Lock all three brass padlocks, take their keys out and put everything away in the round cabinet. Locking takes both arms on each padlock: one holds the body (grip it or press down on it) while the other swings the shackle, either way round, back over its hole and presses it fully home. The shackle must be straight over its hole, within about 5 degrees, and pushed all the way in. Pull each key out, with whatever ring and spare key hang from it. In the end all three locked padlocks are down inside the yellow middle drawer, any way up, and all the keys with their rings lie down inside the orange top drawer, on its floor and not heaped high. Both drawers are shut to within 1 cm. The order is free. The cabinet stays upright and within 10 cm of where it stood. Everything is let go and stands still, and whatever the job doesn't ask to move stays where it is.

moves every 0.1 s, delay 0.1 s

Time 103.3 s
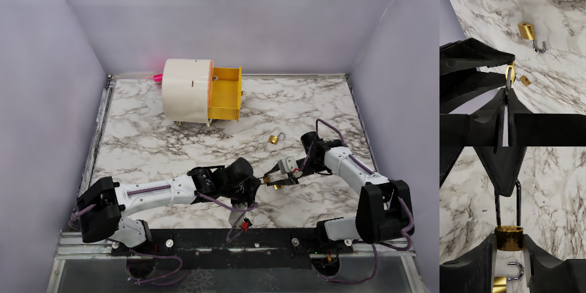C560 R539712340409536482471473592031 L533705333570571508429570505004

R504506499500500496490 L501506499
R504506499500500496490 L501506499
R504505499500500496490 L501506500
R503505500500500496490 L501505500
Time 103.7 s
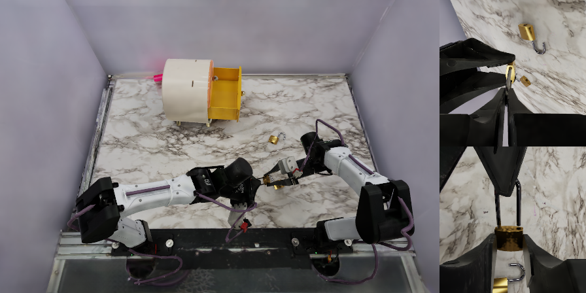C560 R539712339409536481471474592031 L532705332571570508429571505004

R503504500500500497490 L501505501
R503504500 L500504501
R502503500 L500503501
R502502500 L500502502
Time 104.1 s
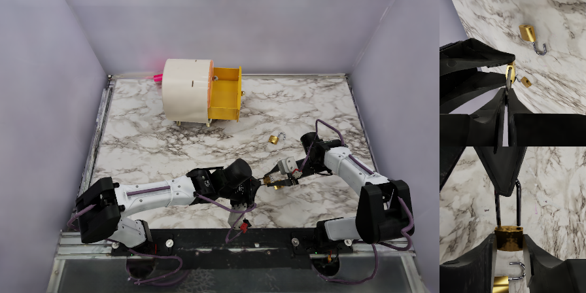C560 R539712339409537481470474592031 L533706332572569508430572506004

R502502500 L499502501
R502502500 L499502502
R501502501 L500502501
R501502501 L500502502
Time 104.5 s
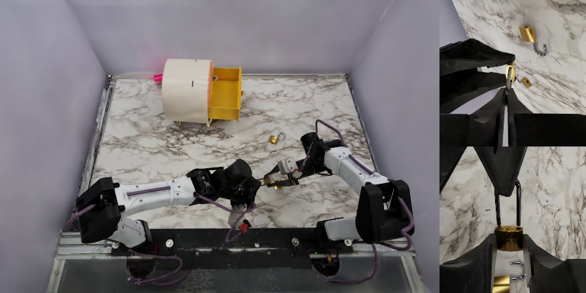C560 R539713339409537481470475592031 L533706332572569507430572506004

R501502502 L500502501
R501502502 L499501502
R501502502 L500502501
R501501502 L500501501
R501501501 L500501501
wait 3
